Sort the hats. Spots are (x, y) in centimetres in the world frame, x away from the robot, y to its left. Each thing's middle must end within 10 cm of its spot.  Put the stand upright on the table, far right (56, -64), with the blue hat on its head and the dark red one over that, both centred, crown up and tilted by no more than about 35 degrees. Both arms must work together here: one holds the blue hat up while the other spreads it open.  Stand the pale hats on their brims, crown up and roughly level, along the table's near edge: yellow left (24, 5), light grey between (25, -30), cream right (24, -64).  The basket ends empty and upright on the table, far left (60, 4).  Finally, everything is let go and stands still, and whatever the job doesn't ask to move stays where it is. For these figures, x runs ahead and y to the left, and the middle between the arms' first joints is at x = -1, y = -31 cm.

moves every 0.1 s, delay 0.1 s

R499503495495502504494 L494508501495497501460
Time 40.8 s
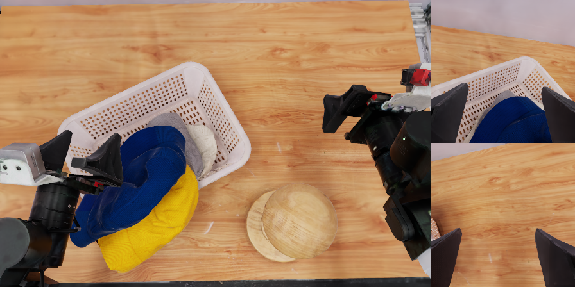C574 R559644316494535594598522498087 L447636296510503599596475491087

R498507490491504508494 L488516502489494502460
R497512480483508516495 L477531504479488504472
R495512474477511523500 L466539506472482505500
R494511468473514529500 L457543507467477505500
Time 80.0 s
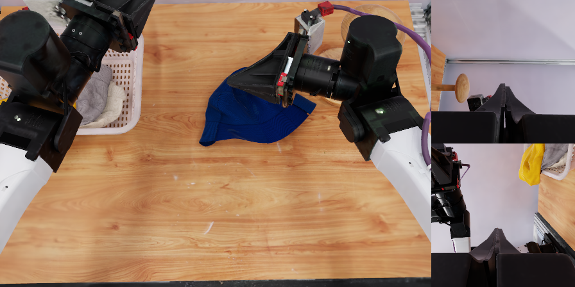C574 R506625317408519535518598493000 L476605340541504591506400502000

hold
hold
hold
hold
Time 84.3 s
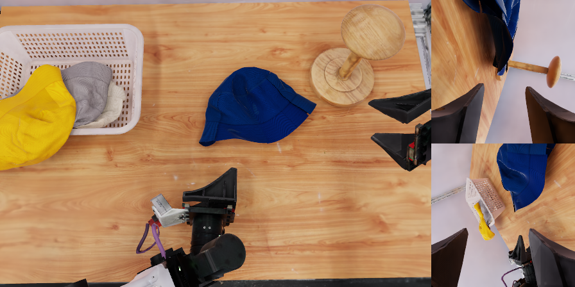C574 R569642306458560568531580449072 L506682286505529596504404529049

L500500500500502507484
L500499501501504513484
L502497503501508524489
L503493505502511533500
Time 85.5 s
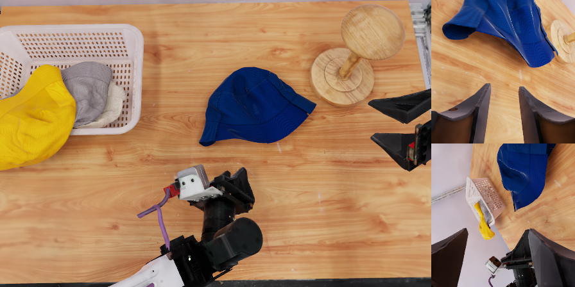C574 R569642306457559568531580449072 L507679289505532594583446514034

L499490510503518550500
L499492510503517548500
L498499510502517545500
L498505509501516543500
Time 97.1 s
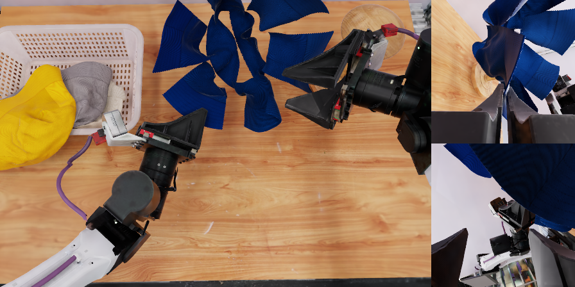C574 R527625314414527543518595476072 L491648310526502597533406493004

R482491501502492507500 L497465494500505457496
R489496500500494504500 L498469494500505461496
R493501500499496502500 L498475496500504468496
R494505501498497501500 L499476496501504473496
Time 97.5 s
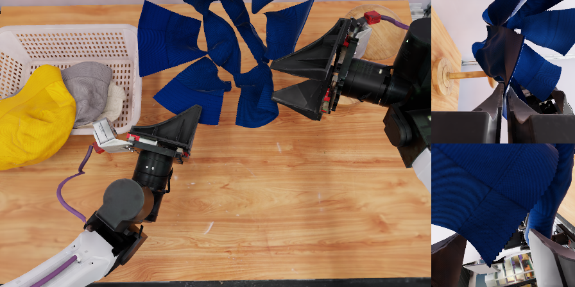C574 R522620315409519537513597481072 L490644309525495597501400495004

R495509501497498500500 L500475496503503479496
R495511501497498500500 L501474496505503483496
R496511501497499499500 L501473496506502486496
R498509501 L502471496507503487496
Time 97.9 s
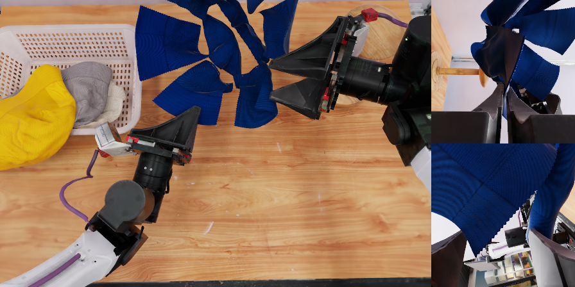C574 R521620314408518536512597481072 L490645309525496597491400499004

R499506501 L502469495507503487496
R500505501 L502468495507503487496
R500505501 L502470496507503488496
R501505501 L502471496507503490496
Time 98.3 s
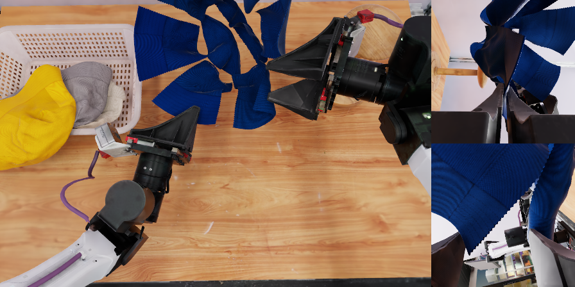C574 R521621314408518535512597480072 L489645309524496597488401499004

R501505501 L502472496507502491496
R501505501 L502473496507502492496
R501504501 L502475496507502493496
R501504501 L502477497506502494496
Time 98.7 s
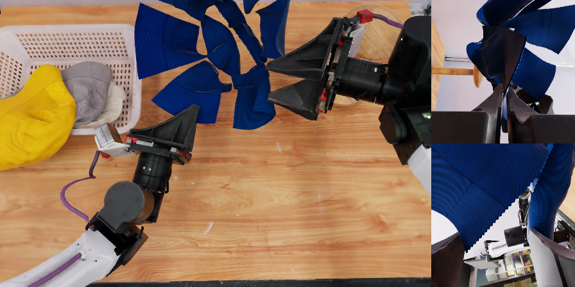C574 R521621314408518534512597480072 L489643309524494597486401498005

R501504501 L502480497505502494496
R501504501 L502483498504502495495
R501504501 L502485498504502496495
R501504501 L501485498504501496495
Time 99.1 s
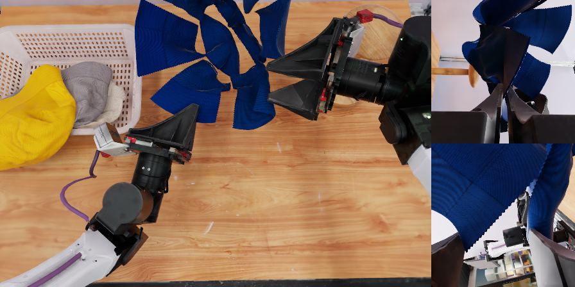C574 R521621314408518534512597481072 L489642309524492597484401496005

R501503501 L501485498504501496495
R501503501 L501486499503501496495
R501503501 L501486499503501496495
R501503501 L501486499503501496495
R501504501 L500487499503501497495
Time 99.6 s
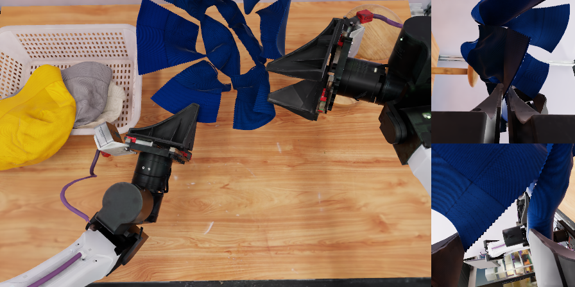C574 R521621314408518534512597481072 L489642309524492597483401496005

R501504501 L500488499503501497495
R501504502 L500489498503501497495
R501504502 L500489498503500497495
R501504502 L500489498503500497495
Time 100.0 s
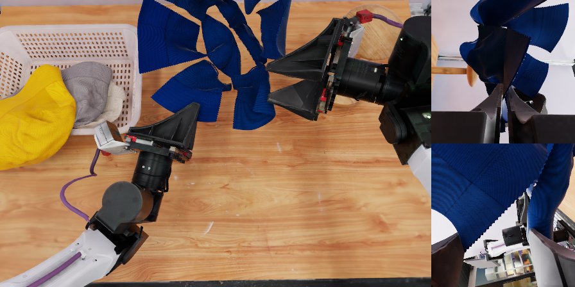C574 R521621314408518534512597481072 L490641309525491596483402495005

R501504502 L499490498503500497495
R501504502 L499490498503500497495
R501504502 L499491498503500497495
R506504499 L499491498503500497495
R511504497 L499491498503500497495
R516504495 L499491498503500497495
R519505492 L499491498503500497495
R520506491 L498491499503499498495
R518507490497501500500 L497493499502499498495
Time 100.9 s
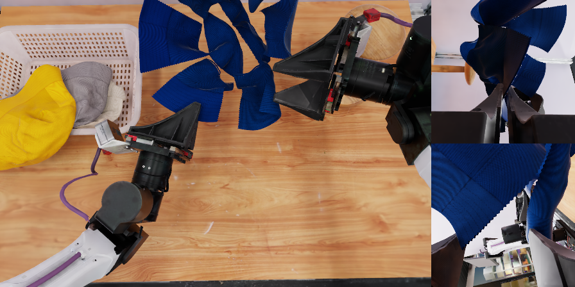C574 R524620313408518534512598483072 L490640309526490596482402495005

R512508491496500500500 L497496500
R507507492496499500500 L497498501
R504506493497499500500 L496499501
R503505494497500500500 L496499502
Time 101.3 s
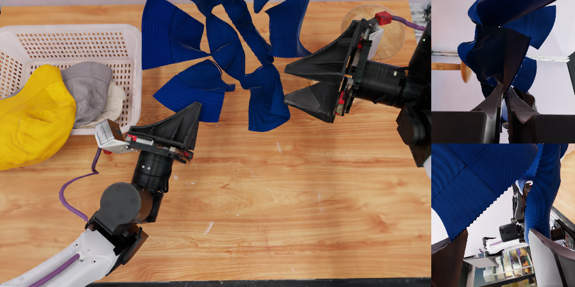C574 R527621313408518535513598482072 L491639308527489596480402495005

R503505495 L496499502
R503505495497500501500 L496499502
R503504495 L496499501
R502501496 L497500501
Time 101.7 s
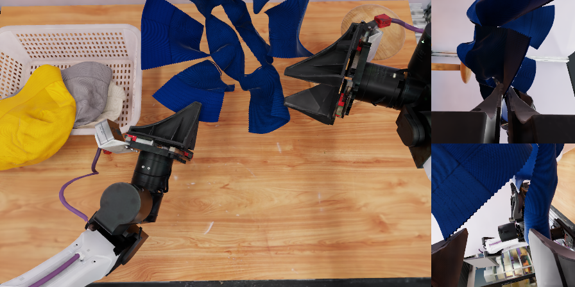C574 R527622312408519535513597481072 L491638308527489596480402494005

R501498497 L498500501
R500497498 L498500501
R500498498 L498501501
L498502501
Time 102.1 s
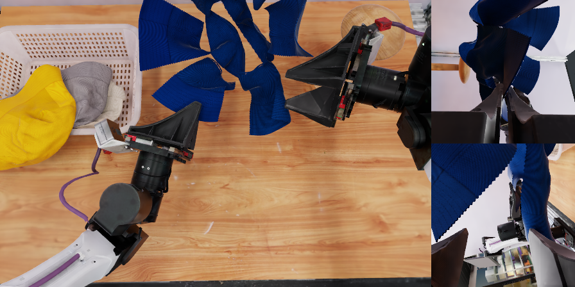C574 R528622312408519535513597480072 L491638308527488596480402494005

L498502501
L498502501
L497502501
L497502501
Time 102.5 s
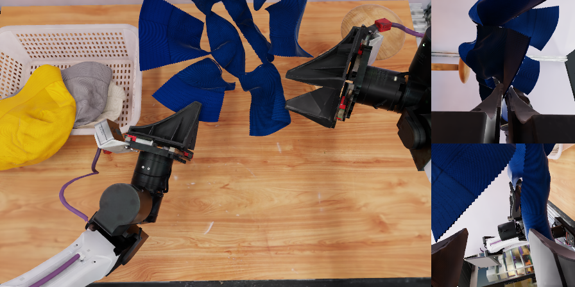C574 R528622312408519535512597479072 L491638308527488596480402493005

L498502501
L499502501
L499502501
R499495501 L498502501
R497491502 L499502501
R496486502 L499502500
R496482503 L499502500
R496480504 L499502501
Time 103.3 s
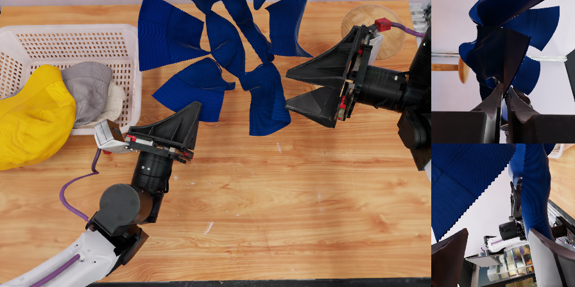C574 R528621312408519535512597479072 L491637308527487596480402493005

R495481504 L499504501
R494483504 L501507501
R493484504 L501509501498500503495
R494488504 L502511501497500503495
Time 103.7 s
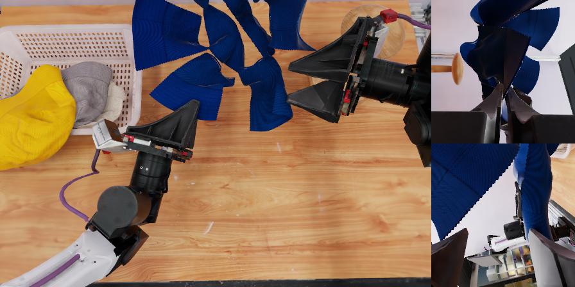C574 R527616312408518535512597480071 L490635308525484595477403490005

R495491504 L503512501497501504495
R496494505 L503513501496501505495
R496494505 L503513501497501505495
R495493505 L503513501497501505495
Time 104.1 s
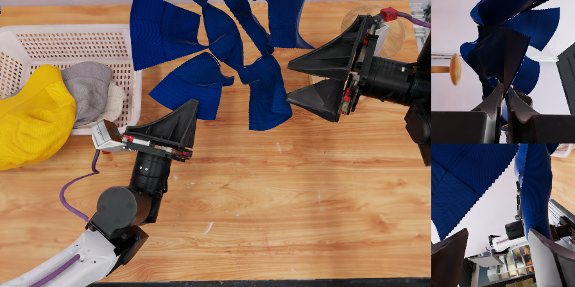C574 R527616312408519535512597479071 L490635308525484596476403490005

R495493505 L503512501497501504495
R496493504 L503512501497501504495
R497495502 L504511500497501504495
R499496501 L504510500498502505495
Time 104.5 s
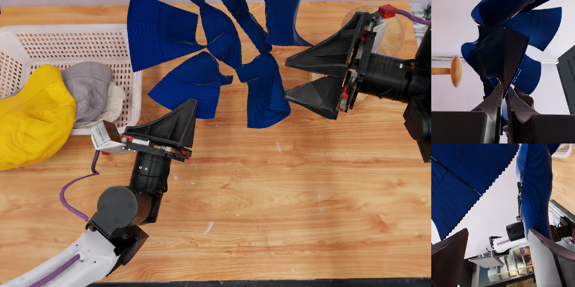C574 R526615313408519535512597479071 L489635308524485596476403490005

R499496501 L504509500498502504495
R500496500 L504507499499502503496
R500497500 L503506499499502503496
L503505499
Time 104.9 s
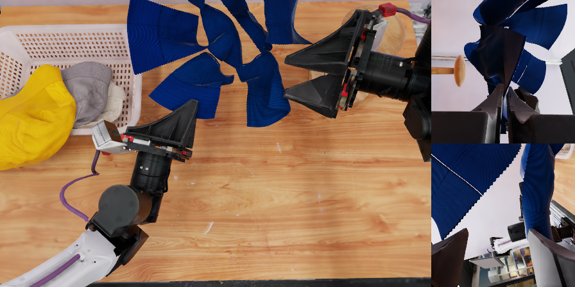C574 R526614313408519535512597479071 L490636309524486596478403492005

L503504499
L502503499
L501502499
hold
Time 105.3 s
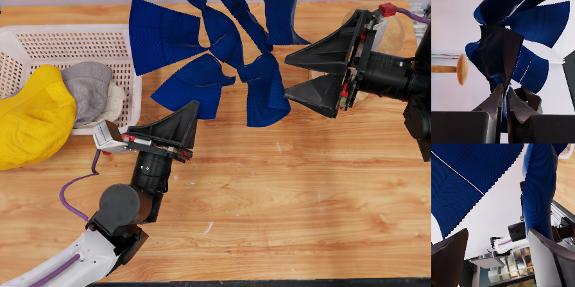C574 R526614313408519535512597478071 L490637309525488596479403493004

hold
R506498497501500500495
R512498494501500500495
R517500492502499501500
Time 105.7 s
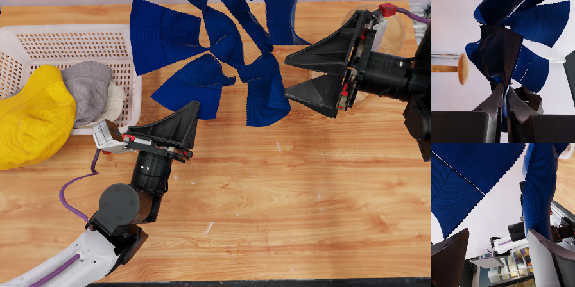C574 R526614313408519535512597478067 L490637308526488596480402493004

R520502489502498502500
R517511489504497506500
R512520488507496510500 L497500501
R507524490510495513500 L496499502500497498496
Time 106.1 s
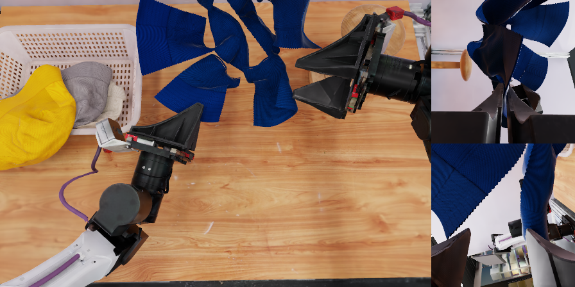C574 R530617312407516534509597478065 L491639308529489595483402493004

R506521494512495514500 L495493502501497495496
R505509495515495513500 L497497502500497497496
R505505496515495512500 L499501502
R506500495512497508500 L500503501
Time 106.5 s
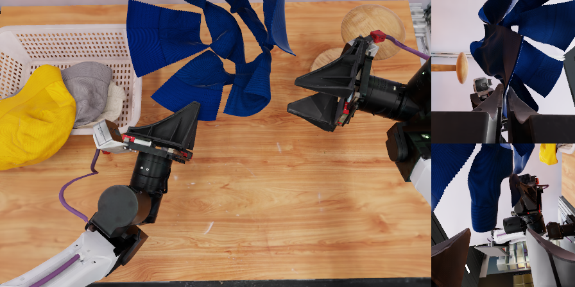C574 R530626311405503531497598482065 L490637308526486596479403492004

R506496494510498505500 L501503501
R506492494508499502500 L502503501
R505495495505500501500 L502503501
R505500497 L502503501
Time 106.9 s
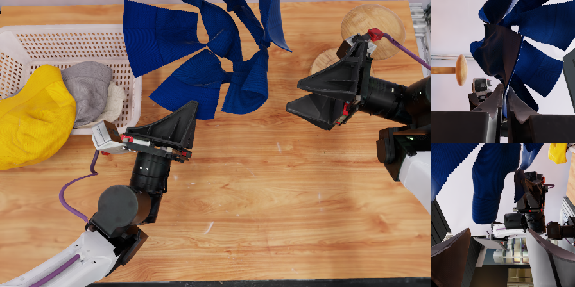C574 R531625310404495528491599489065 L489637308525486596479403491004

R505502498 L502503501
R504503499 L502503501
R503503499 L502502501
L501501501
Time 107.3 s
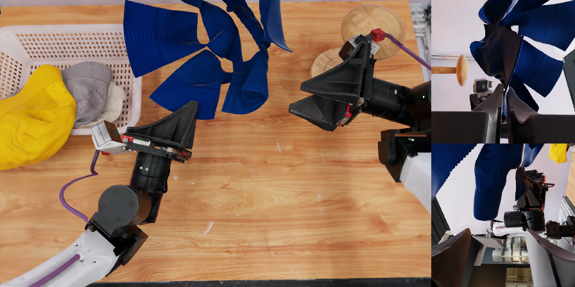C574 R532625310404494528491599490065 L489637308525487596479403492004

hold
hold
L501498500
L501498500
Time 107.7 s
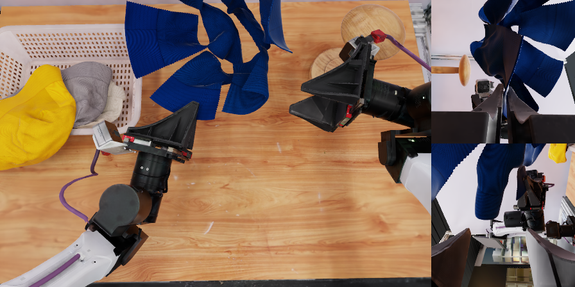C574 R532626310404494528491599490065 L490638309525488596480402493004

L500498500
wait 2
R491495501495502500500
R482491502489504500500
R473487505484506500500
R467483507483507500500
R467486511487506499500
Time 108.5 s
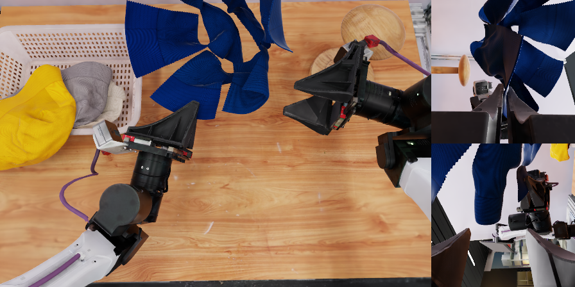C574 R528625309405497531491597480065 L490638309525488596480402493004

R471490517491506499500
R473494518496505499500
R474496518498504499500
R475498518
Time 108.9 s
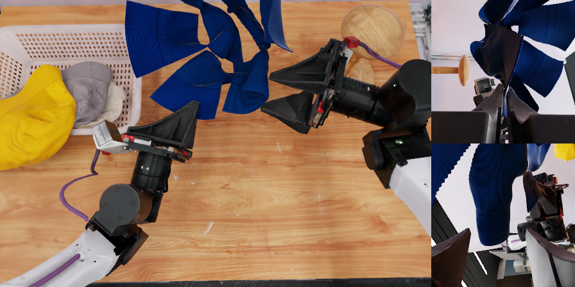C574 R519622311406501533491595471065 L490638309525488596480402493004

R477501519
R484502515
R489500512
R493498509
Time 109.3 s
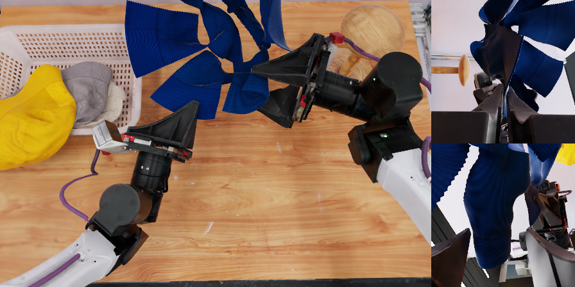C574 R514623313406502534491595469065 L490638309525488596480402493004

R494497507
R494498507
R494498506
R495499505
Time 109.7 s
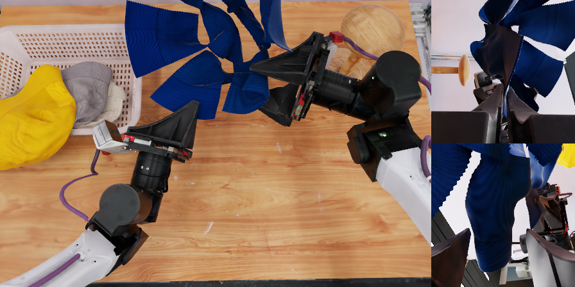C574 R513622315407502536491595470065 L490638309525488596480402493004

R497500503
hold
hold
hold
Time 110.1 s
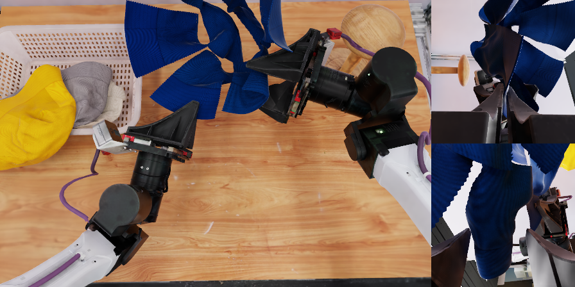C574 R512622316407502536491595471065 L490638309525487596480402493004

hold
R500498500500499500460
R500496500500500500460
R500496500500500500460
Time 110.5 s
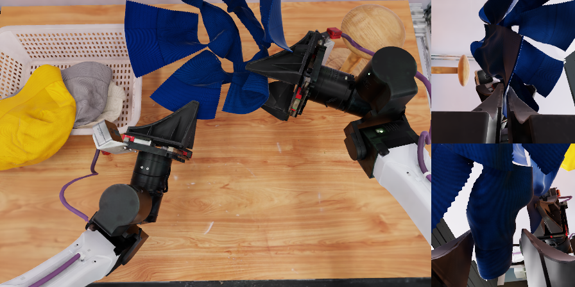C574 R512622316407502536491595471048 L490638309525487596480402492004

R500498500500500500460
R501499500500500500460
R501499499500500500460
hold
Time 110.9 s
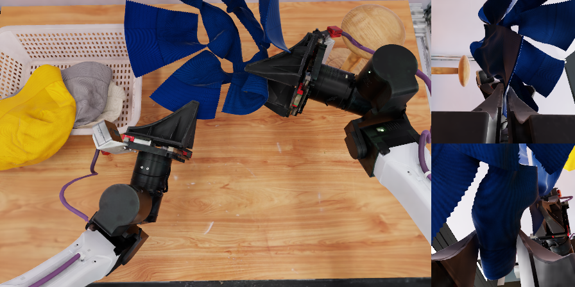C574 R512621316407502536491595471042 L490638309525487596480402492004

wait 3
L500500500500501500540
L501500500500501500540
L501501500500501500539
R500498499 L502502499499501500508
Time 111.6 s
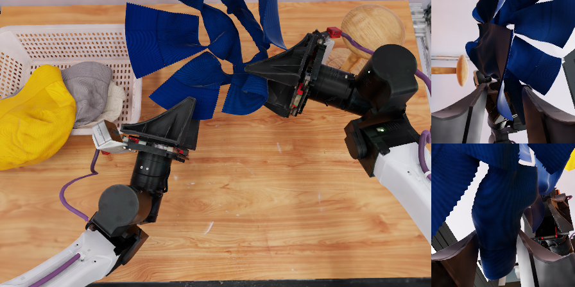C574 R512622316407503536491595470042 L490637309525486596479403491043

R500497499 L501503500499501500505
R500497499 L501504500
R500497499 L501503500
R500497499 L501504500
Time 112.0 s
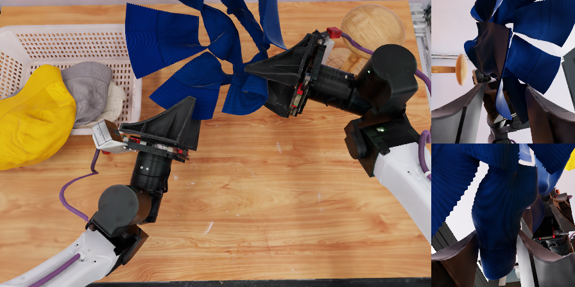C574 R512622316407503536492595469042 L490637308525486596479403491049

R500497499 L500504500
R500497499 L500503501
R500497499 L497506489
R500498499 L493508477
R500498499 L482509463498499503500
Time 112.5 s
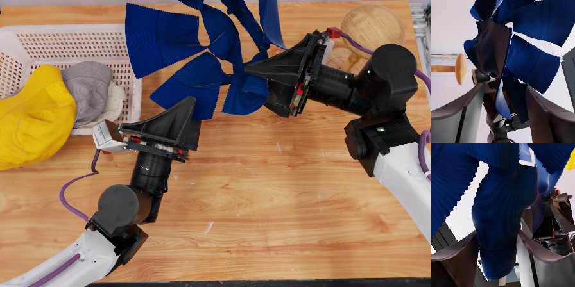C574 R512622316407503536492595469042 L490637308526487596479403492049

R500498499 L471505453498498503500
R500498499 L451493458496495507500
R500498499 L437491467493493512500
L432498476489492518500
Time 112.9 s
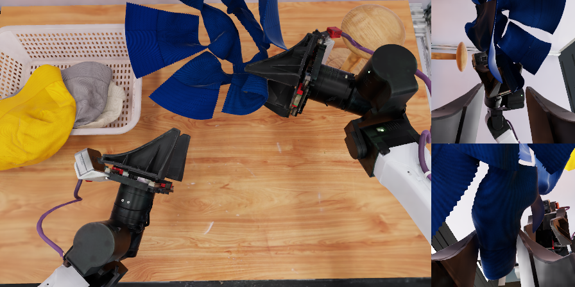C574 R512622316407503536491595470042 L482633293527486595478403492049

L432513483485491523500
R503500498505500495490 L449536489480494527500
R506502497508501489490 L463543493478497527500
R511503494514503481490 L477540496480500523500
